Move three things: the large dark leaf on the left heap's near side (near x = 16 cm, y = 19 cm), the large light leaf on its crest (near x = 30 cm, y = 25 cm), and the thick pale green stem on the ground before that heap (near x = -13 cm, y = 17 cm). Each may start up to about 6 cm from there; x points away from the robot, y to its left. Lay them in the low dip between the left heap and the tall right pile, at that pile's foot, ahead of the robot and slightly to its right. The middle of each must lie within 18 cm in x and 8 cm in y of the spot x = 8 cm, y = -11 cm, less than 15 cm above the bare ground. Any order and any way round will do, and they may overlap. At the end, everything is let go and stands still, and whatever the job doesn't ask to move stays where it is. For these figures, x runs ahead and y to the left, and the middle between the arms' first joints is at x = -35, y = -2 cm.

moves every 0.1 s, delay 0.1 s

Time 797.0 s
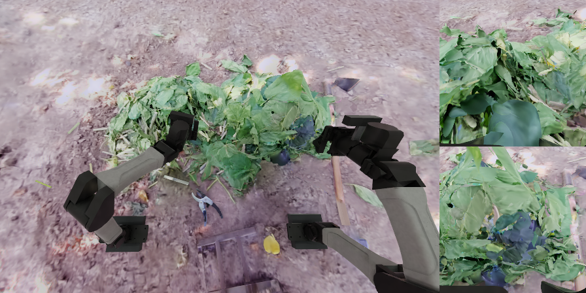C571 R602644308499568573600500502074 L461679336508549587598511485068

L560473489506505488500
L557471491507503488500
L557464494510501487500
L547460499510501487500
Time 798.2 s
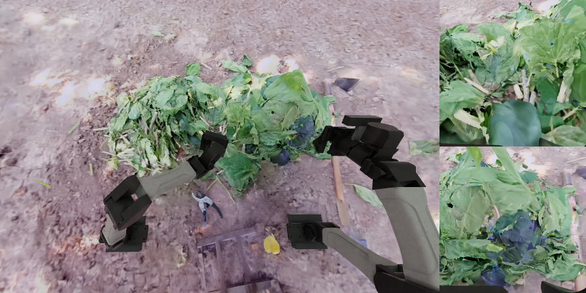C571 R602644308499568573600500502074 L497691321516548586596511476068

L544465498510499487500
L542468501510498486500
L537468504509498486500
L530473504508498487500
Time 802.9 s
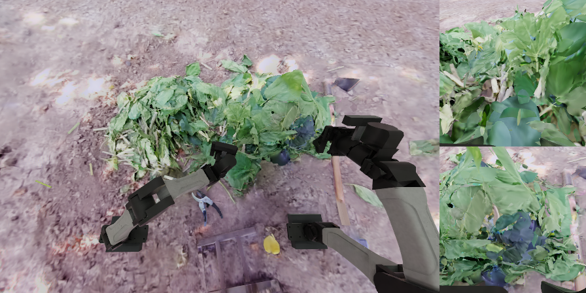C571 R602644308499568573600500502074 L506700319514539591598508481074

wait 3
L500491498
L500483497
L500475495
L500466494
L500459493
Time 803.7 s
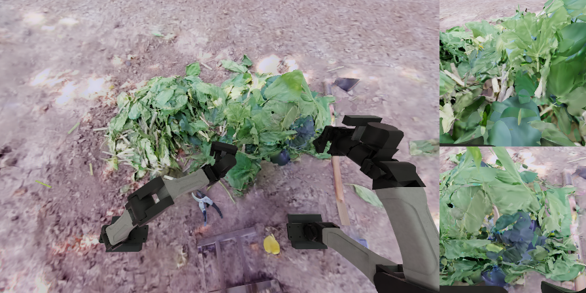C571 R602644308499568573600500502074 L505699319514540591598508481074

L502453493
L504455495503501497500
L507456497504500495500
L508457500505500494500
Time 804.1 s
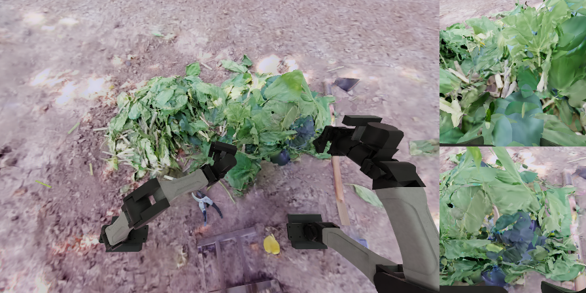C571 R602644308499568573600500502074 L504698317513544589597512480074

L508457501505500494500
L508458501505500494500
L508458501505500494500
L508460502506500494500
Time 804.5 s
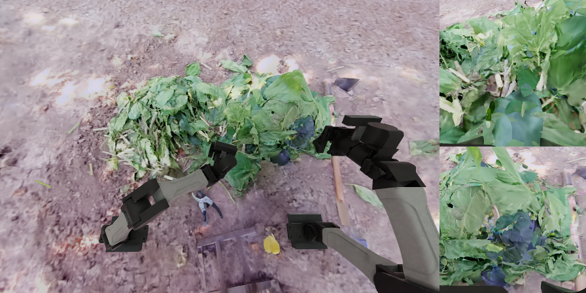C571 R602644308499568573600500502074 L504696316514544589597512479074

L505466504505499495500
L501478505504498497500
L499490505502498499500
L499497504
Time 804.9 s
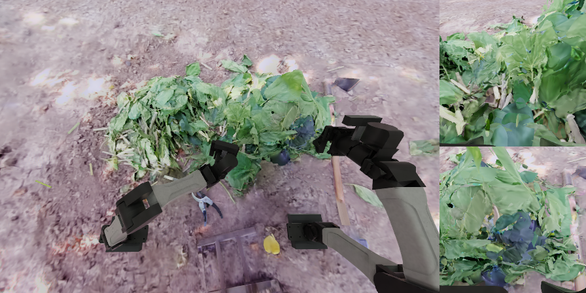C571 R602644308499568573600500502074 L506688316516540590597508479074

L500498504
L500498503
L501498503
L502498502
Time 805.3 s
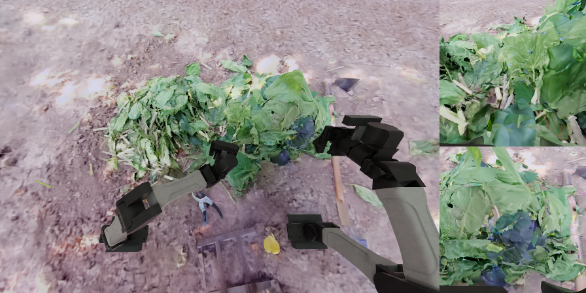C571 R602644308499568573600500502074 L506688316515540590598509480074

L502499501
hold
L500503500
L500503500
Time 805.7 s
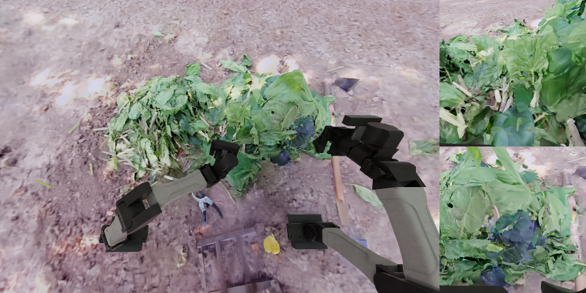C571 R602644308499568573600500502074 L506687316515539591598508480074

L500503500
L500503500
L500503499
L487487506501500498500
L474470514502500496500
L463455519503500495500
L456443523503500493500
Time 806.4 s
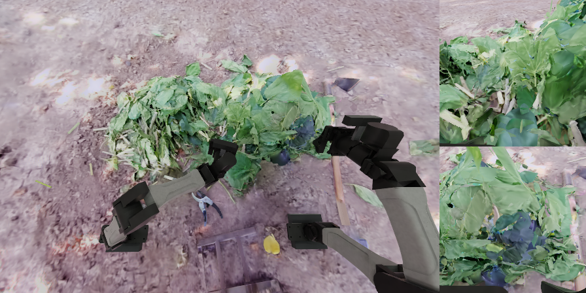C571 R602644308499568573600500502074 L503684318515538591598507481074

L454443523504501493500
L455451519503502493500
L457469513501503495500
L459482510500503497500
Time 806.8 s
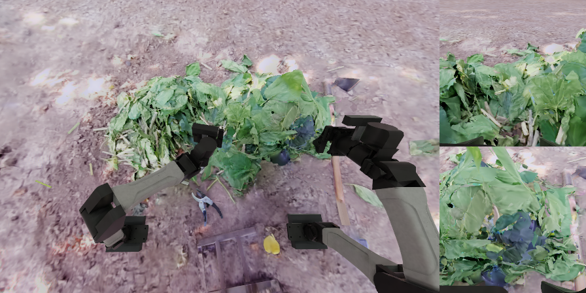C571 R602644308499568573600500502074 L488663327515531594599499484074

L462489508500504497500
L462494507501504497500
L460495507501504497500
L459496507501504497500
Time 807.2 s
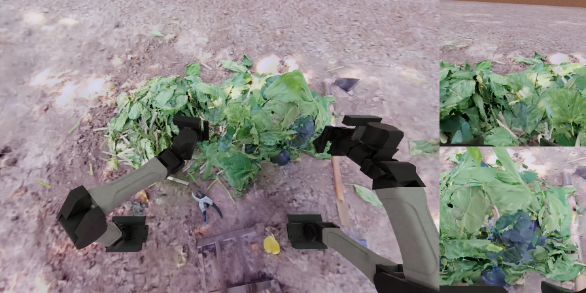C571 R602644308499568573600500502074 L475658332516528595599495485074

L458498506501504497500
L458499505501504497500
L460501504500504497500
L460501505500504497500
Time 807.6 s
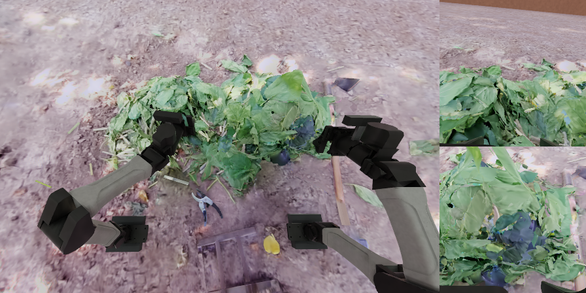C571 R602644308499568573600500502074 L460656336516525596599491486074

L460501505501504496500
L461501504501504496500
L461502503501504496500
L463503503501505496500
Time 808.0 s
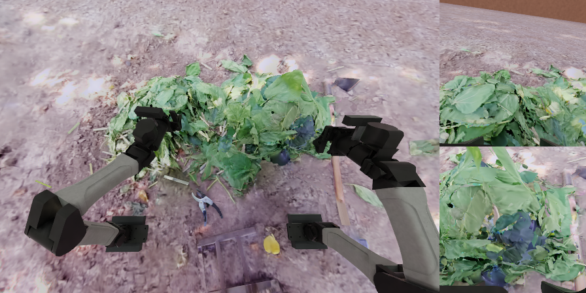C571 R602644308499568573600500502074 L444654341516521596598487487074

L466503502501505496500
L476504499500505497500
L484507499500505498500
L489509500500505498500
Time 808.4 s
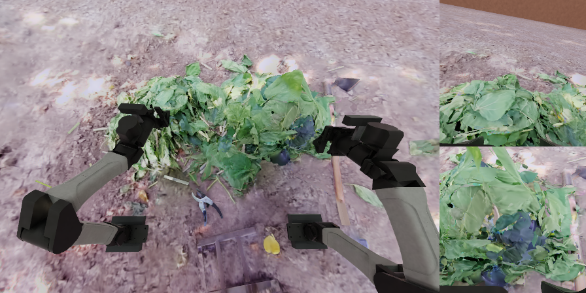C571 R602644308499568573600500502074 L434654344517519597598484486074

L489513501499504499500
L489518501497503500500
L491521501497503500500
L493523501496502501500
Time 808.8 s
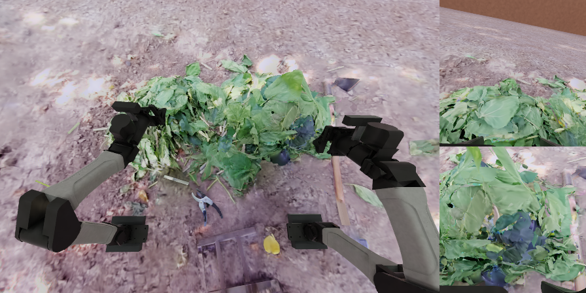C571 R602644308499568573600500502074 L430653346519516597597482484074

L493523501496502501500
L492521501497502501500
L492519502497502500500
L493517501497502500500
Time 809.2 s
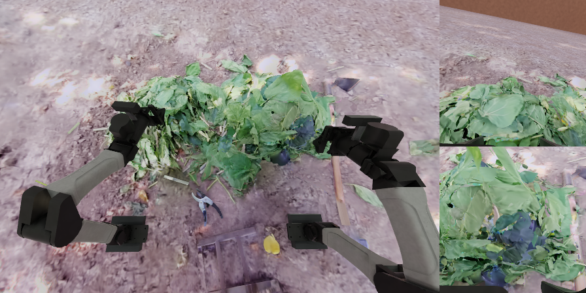C571 R602644308499568573600500502074 L428655347519517597597482484074

L496515500497502500500
L498513499
L498512499
L498512499
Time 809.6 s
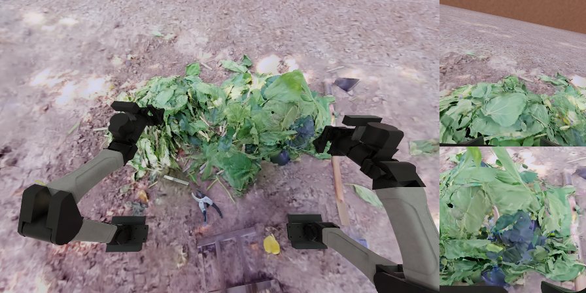C571 R602644308499568573600500502074 L427656348520518596597482483074

L498512499
L498510498
L499508498
L499506498
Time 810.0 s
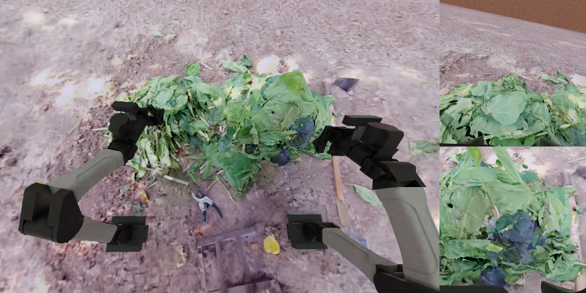C571 R602644308499568573600500502074 L427657348521518596597481483074

L499507497
L499507497
L500505498
hold
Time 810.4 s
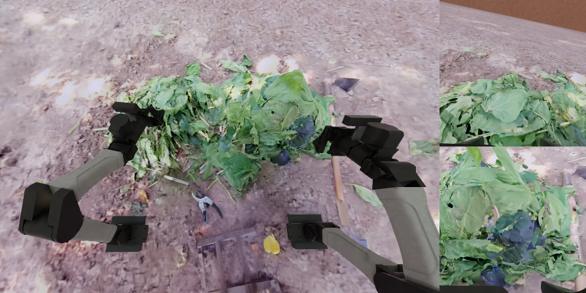C571 R602644308499568573600500502074 L427659347521519596597481482074

hold
hold
L499505508
L498509516501501501500
L497512523
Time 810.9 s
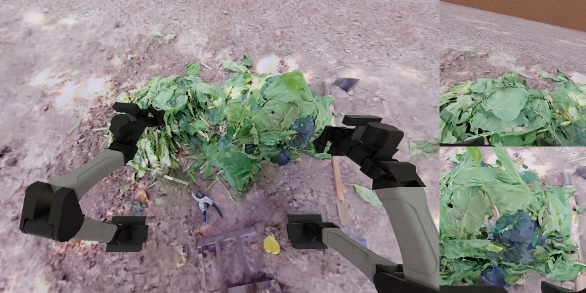C571 R602644308499568573600500502074 L427661348521520596597482482074

L498505527503502500500
L500489523505502500500
L503483522506502499500
L504483522506502499500
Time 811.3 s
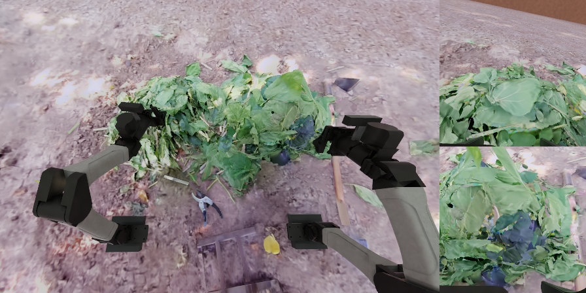C571 R602644308499568573600500502074 L425669353522523595597482482074

L503487521505502499500
L502489519504501500500
L503486518504501500500
L504483517504501499500
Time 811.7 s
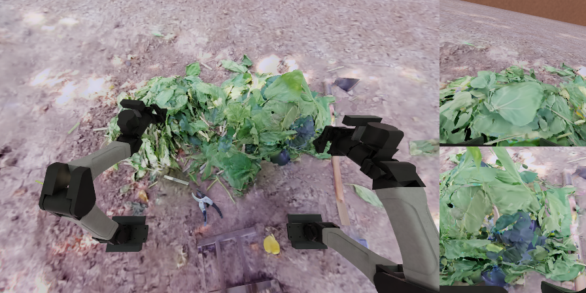C571 R602644308499568573600500502074 L425670357523522595597482481074

L504483516504501499500
L504486516503501499500
L504488516
L503488513
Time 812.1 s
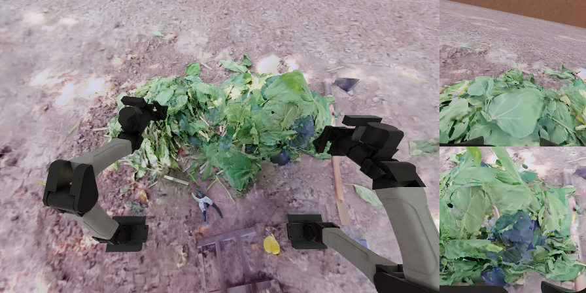C571 R602644308499568573600500502074 L426669360523521595596482480074

L502486510503500499500
L502485508503500499500
L502485508503500499500
L502485508503500499500
L502485508503500499500
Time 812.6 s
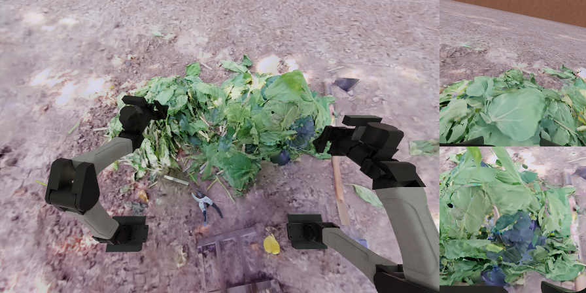C571 R602644308499568573600500502074 L426669361523521595596482480074

L501487506
L501489505
L501489505503500500500
L501490505503500500500
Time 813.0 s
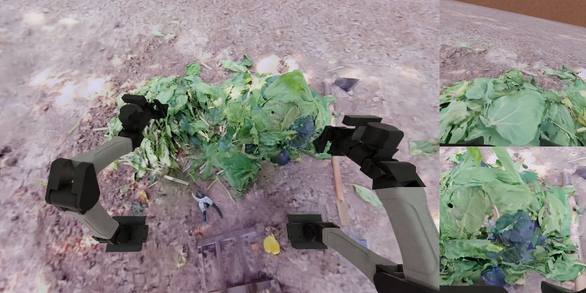C571 R602644308499568573600500502074 L426669362523521595596482480074

L501490505503500500500
L501490505503500499500
L501490504503500499500
L501490504503500499500
L501490504503500500500
L501490504503500500500
L501490504503500500500
L501490504503500500500
L501488503503500500500
L500485501503499500500
L500483500503499499500
L499481499503498499500
L499479499503498499500
L499478500503498500500
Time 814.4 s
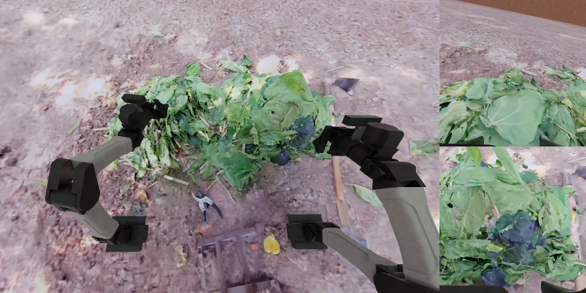C571 R602644308499568573600500502074 L426669362523522595596482480074

L500478502504498500500
L501478504504498499500
L501480505504498499500
L502482506505498499500
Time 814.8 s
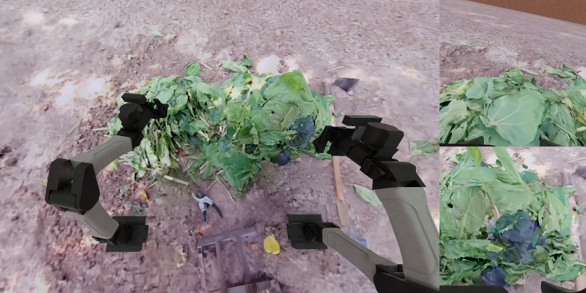C571 R602644308499568573600500502074 L426669362523524594596482481074

L502484505505498500500
L502487505505498500500
L502489505505498500500
L503491505505498500500
L502491505505499500500
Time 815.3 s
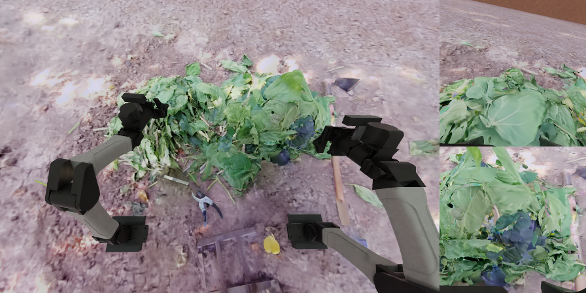C571 R602644308499568573600500502074 L426669362523524595597482481074

L502491505505499500500
L503491505505499500500
L503491504505499500500
L503491504505500500500
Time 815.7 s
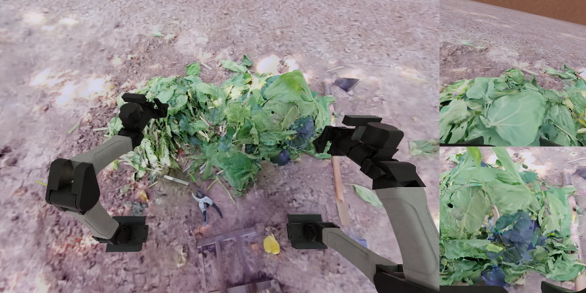C571 R602644308499568573600500502074 L426669362522523595597481482074

L503491504505500500500
L503491504505500500500
L502491504505500501500
L502491504505500501500
L502491504505500501500
L502491504505500501500
L502491504505500501500
L502491504505499501500
L501488501505499501500
L500485498505500501500
L499482495505500501500
L498479492505500501500
L498479492505500501500
L497479493505500501500
L497479493505499501500
L497479493505499501500
L497479493505499501500
L498479493505500501500
L498484493
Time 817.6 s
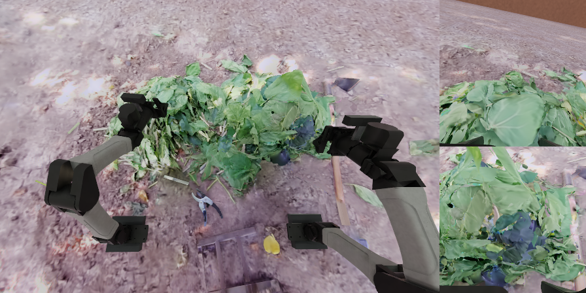C571 R602644308499568573600500502074 L426665362522520596597482481074

L499501494
L499516495496500500500
L499519497495500500500
L500513499496500500500
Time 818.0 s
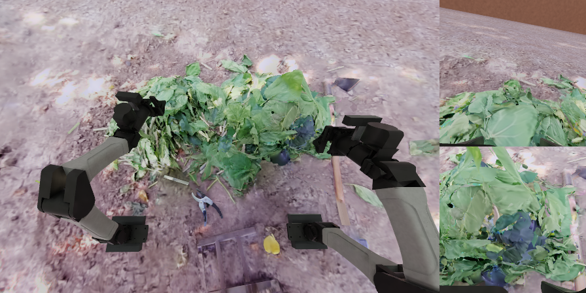C571 R602644308499568573600500502074 L426660360522517596597483481074

L500509501
L500507501
L500506502
L500506502
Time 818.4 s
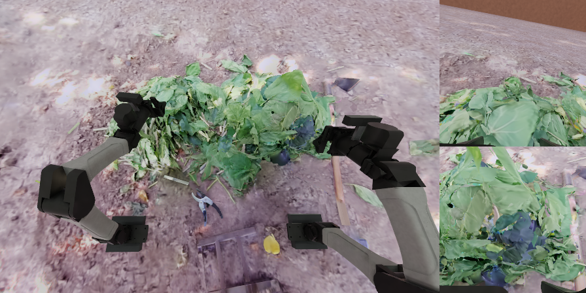C571 R602644308499568573600500502074 L426661360522518596597483481074

L500505502
L500503502
L500499502
L500496502
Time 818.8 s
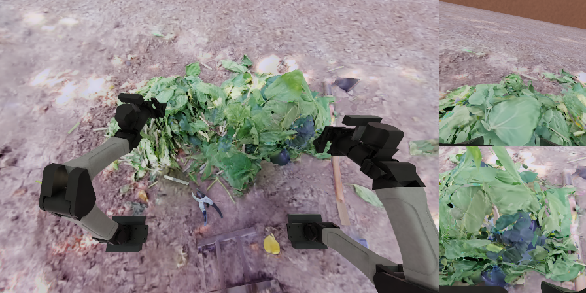C571 R602644308499568573600500502074 L426664360522520595597483481074

L500496502
L500496502
L500496502
L500496502
L500496501
L500497501
hold
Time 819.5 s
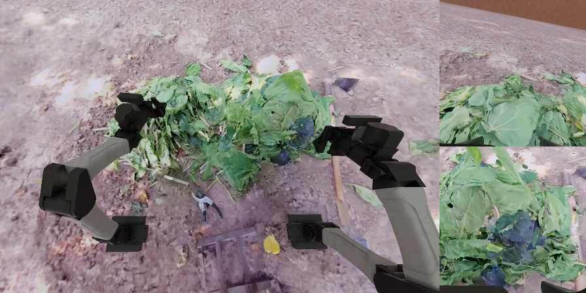C571 R602644308499568573600500502074 L426663360522519596597483481074

hold
hold
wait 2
L501500503
L501500506
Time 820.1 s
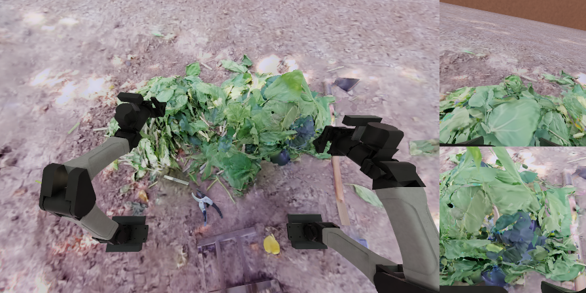C571 R602644308499568573600500502074 L426663361522519596597483481074

L501500505
L501502505
L502502506
L501502506
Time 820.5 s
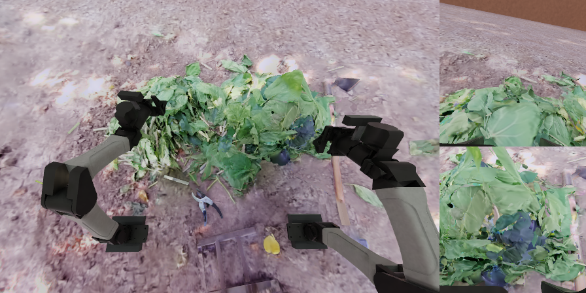C571 R602644308499568573600500502074 L426662363522519596597483481074

L501502503
L501502501
L501502500
L501502500
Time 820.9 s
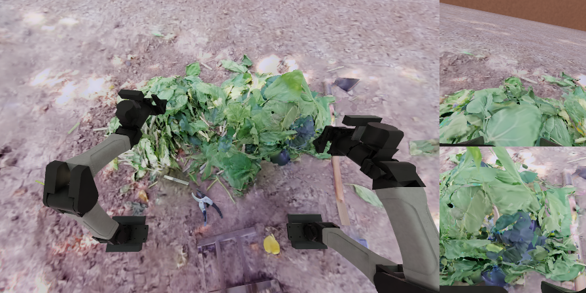C571 R602644308499568573600500502074 L426662364522519596597483481074

hold
L501502500
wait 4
L501502500
L501504500
L502507500
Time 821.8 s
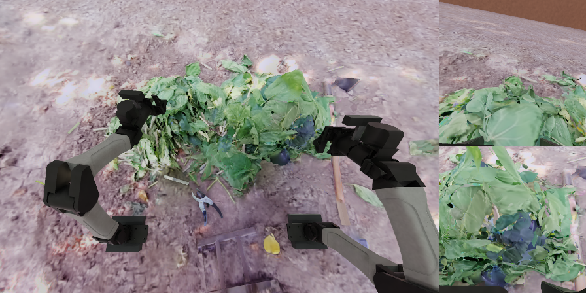C571 R602644308499568573600500502074 L426663364522520596597483481074

L502508500
L502508499
L503509498
L503508497
